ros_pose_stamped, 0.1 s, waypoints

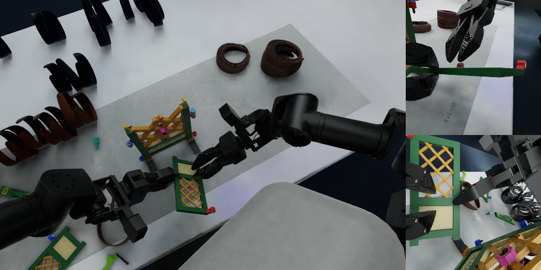R 336 -38 138, -1 89 -46, 84 -24 -48, 28. L 351 22 140, 2 -80 -61, -27 58 -77, 10. Camera 165 21 872, 34 -17 -93, -44 -90 0
right_pose: {position: {x: 0.3358, y: -0.0380, z: 0.1379}, orientation: {x: -0.749, y: -0.413, z: -0.246, w: 0.456}}
right_gripper: {position: 0.0280}
left_pose: {position: {x: 0.3506, y: 0.0222, z: 0.1396}, orientation: {x: 0.125, y: -0.887, z: 0.441, w: 0.052}}
left_gripper: {position: 0.0101}

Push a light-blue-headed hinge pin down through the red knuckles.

right_pose: {position: {x: 0.3367, y: -0.0445, z: 0.1435}, orientation: {x: -0.747, y: -0.412, z: -0.248, w: 0.459}}
right_gripper: {position: 0.0278}
left_pose: {position: {x: 0.3497, y: 0.0218, z: 0.1394}, orientation: {x: 0.128, y: -0.886, z: 0.443, w: 0.055}}
left_gripper: {position: 0.0000}
